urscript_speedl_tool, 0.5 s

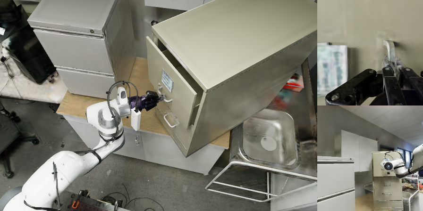R 19 886 566, 92 14 36, -13 99 -7, 11. Camera 1420, 0 86 51, 100 0 0

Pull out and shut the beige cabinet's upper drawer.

speedl(in_tool([0.015, 0.012, -0.087, 0.00, 0.00, 0.00]), a=5)
rq_move(255)
